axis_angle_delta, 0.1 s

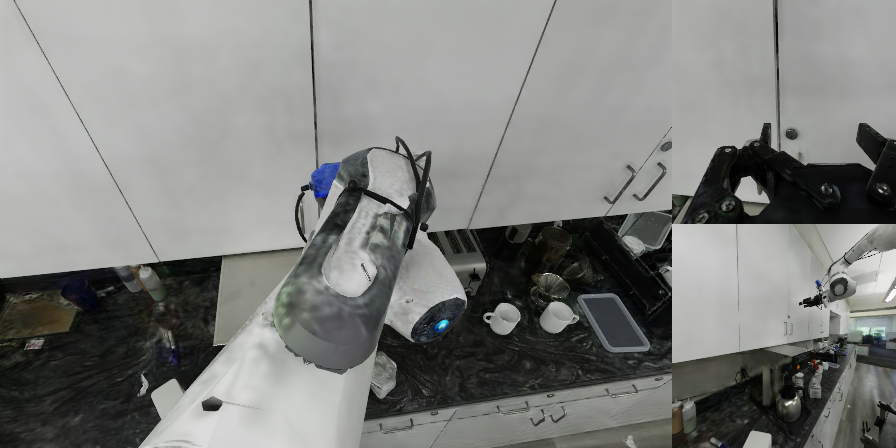R 674 -41 768, 93 32 -17, 32 -95 -1, 88. Camera 153 -60 1166, 70 6 -72, 9 -100 0

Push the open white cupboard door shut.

position: 0.1 0.0 0.1; rotation: -0.77 -0.61 -0.19 0.3; gripper: 8.7
